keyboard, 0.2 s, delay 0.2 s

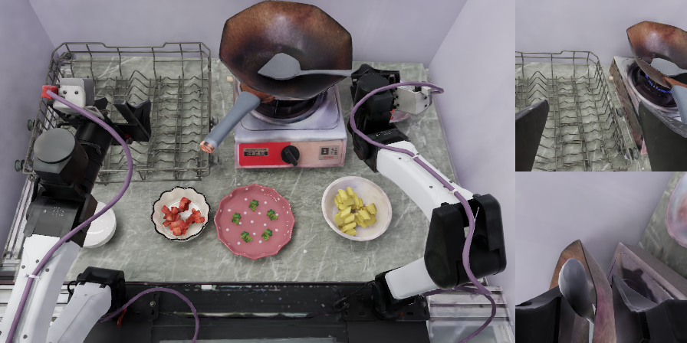R 280 692 643, 42 16 90, 35 88 -32, 31. L -227 609 477, 17 -3 98, 96 -21 -18, 89. Camera 956, 4 87 48, 100 -4 0

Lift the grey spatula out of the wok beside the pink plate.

R> x31
